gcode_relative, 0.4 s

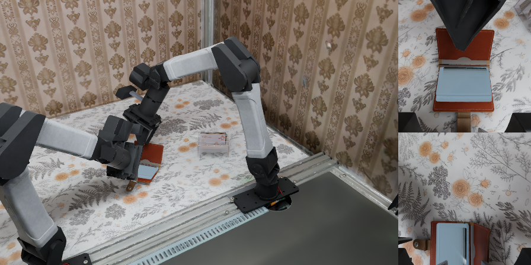R 310 -55 83, 9 52 -85, 69 -65 -32, 45. L 210 35 46, 52 -47 -71, -68 -74 0, 36. Camera -630 252 762, 74 -39 -55, -47 -88 0

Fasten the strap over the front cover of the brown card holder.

T1 G91 G1 X0.0 Y0.0 Z0.0 A0.0 B0.0 C0.0 S44.5
T2 G91 G1 X-3.0 Y4.2 Z-9.3 A-0.2 B-0.1 C-0.4 S36.0
